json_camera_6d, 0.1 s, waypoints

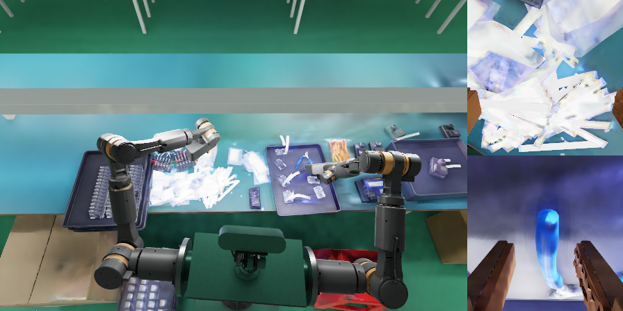R 427 64 1302, -6 4 100, -99 9 -6, 27. L -147 0 1159, -11 42 90, 75 -56 36, 58. Camera 1170, 1 -51 -86
{"right": {"position": [0.427, 0.064, 1.302], "rotation": [0.092, 0.995, -0.030, -0.994, 0.090, -0.061], "gripper": 0.027}, "left": {"position": [-0.147, 0.000, 1.159], "rotation": [-0.652, -0.715, 0.252, 0.749, -0.557, 0.358], "gripper": 0.058}}

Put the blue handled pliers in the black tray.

{"right": {"position": [0.427, 0.044, 1.245], "rotation": [0.095, 0.995, -0.033, -0.994, 0.093, -0.064], "gripper": 0.039}, "left": {"position": [-0.148, -0.001, 1.159], "rotation": [-0.648, -0.718, 0.253, 0.754, -0.559, 0.346], "gripper": 0.058}}
